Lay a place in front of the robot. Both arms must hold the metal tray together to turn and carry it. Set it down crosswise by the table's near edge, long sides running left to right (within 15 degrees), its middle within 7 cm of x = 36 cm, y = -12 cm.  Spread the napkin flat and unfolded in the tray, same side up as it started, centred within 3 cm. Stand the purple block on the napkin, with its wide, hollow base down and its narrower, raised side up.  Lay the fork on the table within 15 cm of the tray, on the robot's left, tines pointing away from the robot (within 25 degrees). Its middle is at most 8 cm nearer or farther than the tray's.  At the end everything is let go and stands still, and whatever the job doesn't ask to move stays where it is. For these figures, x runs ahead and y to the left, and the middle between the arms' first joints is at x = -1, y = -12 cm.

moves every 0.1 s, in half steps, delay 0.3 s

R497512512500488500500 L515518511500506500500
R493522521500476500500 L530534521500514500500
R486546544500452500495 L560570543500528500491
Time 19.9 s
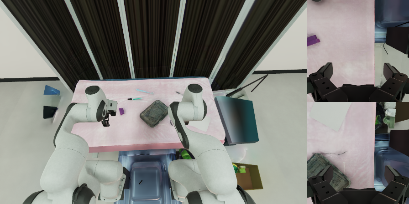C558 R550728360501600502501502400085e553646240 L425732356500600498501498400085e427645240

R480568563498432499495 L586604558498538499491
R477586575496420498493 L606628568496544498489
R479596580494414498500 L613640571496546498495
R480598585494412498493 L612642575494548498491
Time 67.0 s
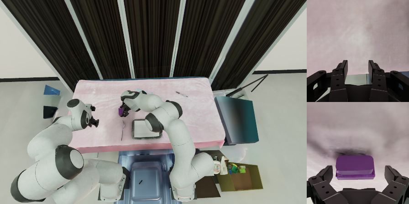C558 R422802408430571489515499401085e513683339 L386765359500600500600500499036e414639263

R503494499
R503496497
R503496497
R504496495
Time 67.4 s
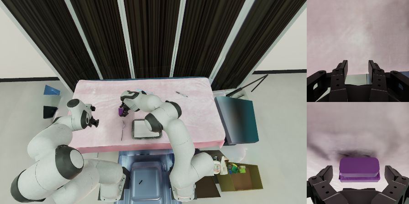C558 R422802409430570489515500401085e513684340 L386765359500600500600500499036e414639263

R504496495
R504496495
R504496495
R504496495
R504496495
R504496495
R504496495
R504498495
R504498495
R503500497
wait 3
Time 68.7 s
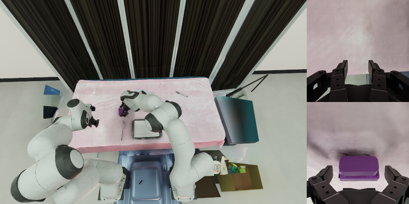C558 R422802408430571489515500401085e513683339 L386765359500600500600500499036e414639263

hold
R499500502500500500460
R499500502500500500460
R499500502500500500460
R499500502500500500460
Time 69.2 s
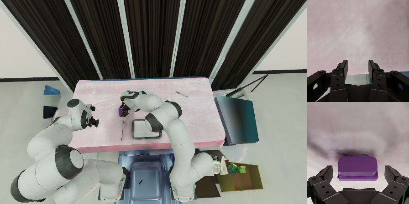C558 R422802408430571489515500401078e513683339 L386765359500600500600500499036e414639263

R499500502500500500460
R499500502500500500460
R500500500500500500460
R500500500500500500460
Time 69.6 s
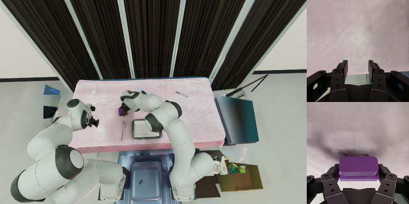C558 R422802408430571489515500401060e513683339 L386765359500600500600500499036e414639263

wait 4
R500482500
R500464500
R501432498
R504404495499502497490
R526398478495504481490
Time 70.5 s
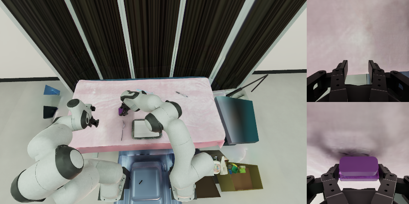C558 R422800409430570490515500401060e514681339 L386765359500600500600500499036e414639263

R551404461493508465490
R585424436490512442490
R608442417488518426490
R624454406487522417490
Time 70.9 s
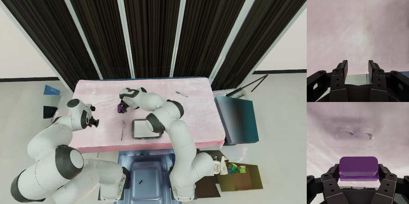C558 R423788409433574491513500401060e515674333 L386765359500600500600500499036e414639263

R630458402487526412490
R633470404489528411490
R635478411490530409490
R634496417492530410490
